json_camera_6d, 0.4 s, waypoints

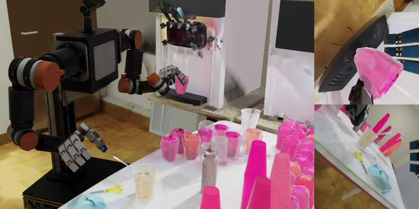R -255 210 1537, 74 67 -4, 35 -34 87, 141, tips -102 -34 150, -162 -199 128, -134 -218 125, -105 -237 123. L 155 -148 2404, 53 69 50, -42 -30 86, 53, tips -100 58 140, -111 134 142, -77 138 137, -47 148 130. Camera 862, 0 -94 -34
{"right": {"position": [-0.255, 0.210, 1.537], "rotation": [-0.576, 0.659, 0.483, 0.350, -0.335, 0.875], "gripper": 0.141, "thumb": [-0.102, -0.034, 0.150], "index": [-0.162, -0.199, 0.128], "middle": [-0.134, -0.218, 0.125], "ring": [-0.105, -0.237, 0.123]}, "left": {"position": [0.155, -0.148, 2.404], "rotation": [-0.741, 0.659, -0.130, -0.419, -0.302, 0.856], "gripper": 0.053, "thumb": [-0.100, 0.058, 0.140], "index": [-0.111, 0.134, 0.142], "middle": [-0.077, 0.138, 0.137], "ring": [-0.047, 0.148, 0.130]}}

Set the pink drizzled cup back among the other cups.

{"right": {"position": [-0.255, 0.210, 1.537], "rotation": [-0.576, 0.659, 0.483, 0.350, -0.335, 0.875], "gripper": 0.141, "thumb": [-0.102, -0.034, 0.150], "index": [-0.163, -0.199, 0.128], "middle": [-0.135, -0.219, 0.125], "ring": [-0.105, -0.237, 0.123]}, "left": {"position": [0.151, -0.161, 2.394], "rotation": [-0.740, 0.660, -0.130, -0.419, -0.301, 0.856], "gripper": 0.051, "thumb": [-0.100, 0.058, 0.140], "index": [-0.111, 0.134, 0.142], "middle": [-0.076, 0.137, 0.136], "ring": [-0.046, 0.147, 0.130]}}
